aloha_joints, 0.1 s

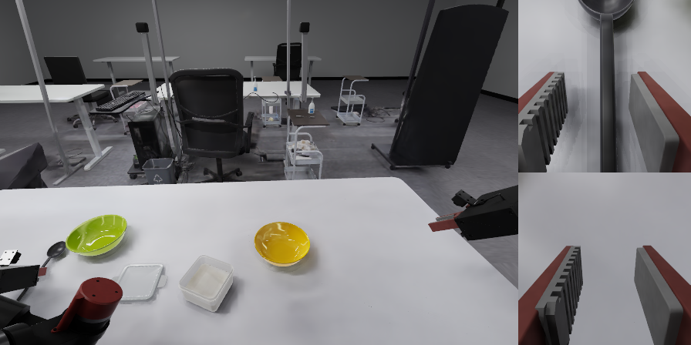R joints 153 -58 -79 -93 54 125 -21, 521 -401 165, 54 37 -76, 57 -82 0, 26. L joints -139 -108 31 -121 15 105 63, 501 562 23, 71 4 -71, 5 -100 0, 29. Torso joints 397. Base. Camera 100 2 541, 86 0 -50, 0 -100 0
[-2.432, -1.884, 0.533, -2.117, 0.254, 1.841, 1.093, 0.42, 2.662, -1.012, -1.386, -1.622, 0.949, 2.188, -0.373, 0.37, 0.397, 0.000, 0.000, 0.000]

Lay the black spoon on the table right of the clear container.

[-2.428, -1.885, 0.530, -2.116, 0.249, 1.836, 1.095, 0.43, 2.662, -1.012, -1.386, -1.622, 0.949, 2.188, -0.373, 0.36, 0.397, 0.000, 0.000, 0.000]
